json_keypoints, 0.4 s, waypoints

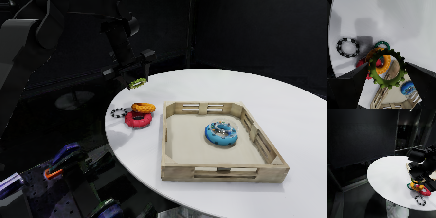R 467 174 115, 24 -16 -96, 90 -33 28, 64. Camera 132 -323 367, 58 62 -52, 73 -68 -1
{"arm": {"points": [438.2, 193.7, 230.2, 428.9, 188.0, 103.6, 504.6, 160.5, 127.0]}}

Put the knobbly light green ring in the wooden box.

{"arm": {"points": [439.3, 190.0, 238.9, 436.3, 183.9, 113.5, 502.5, 158.4, 135.0]}}
